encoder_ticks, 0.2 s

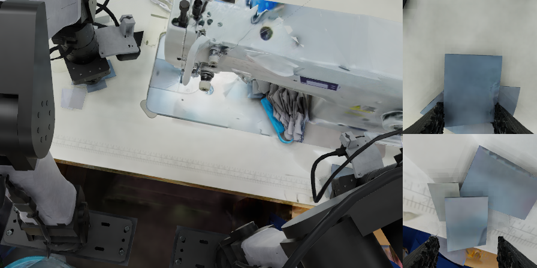R joints -53 90 47 -47 0 -76, 143 -334 30, -1 0 -100, 37 -93 0, 49. L joints 8 102 58 -44 -1 64, 295 184 15, 2 2 -100, -84 -55 -3, 41. Camera -3 -2 708, 30 -7 -95, 17 -98 12
1444,3073,2588,1510,2050,1184,49,2139,3214,2703,1551,2036,2779,41

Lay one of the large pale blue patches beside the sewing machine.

1442,3083,2570,1538,2044,1180,48,2140,3215,2699,1544,2044,2779,36
